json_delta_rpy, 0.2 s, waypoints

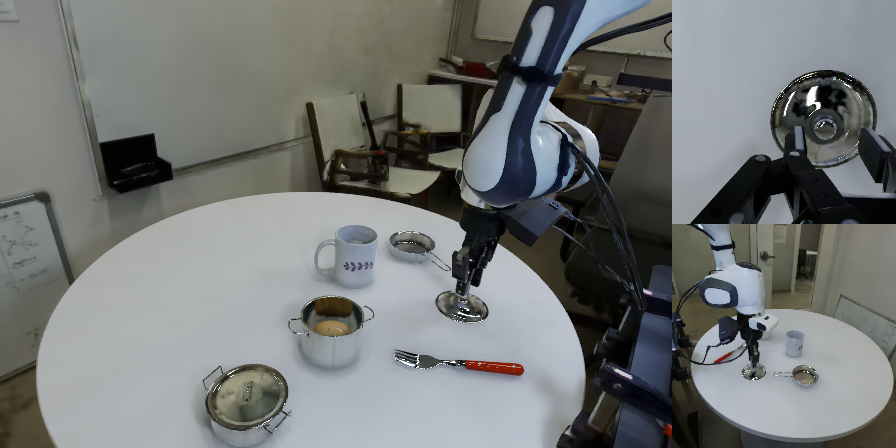R 436 -121 49, 0 0 -100, 7 100 0, 44. Camera 241 534 488, 54 -71 -46, -78 -62 5

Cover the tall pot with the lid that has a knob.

{"arm": {"position": {"x": 2.8, "y": -0.3, "z": -30.0}, "rotation": {"roll": -0.1, "pitch": -0.2, "yaw": 0.1}}}
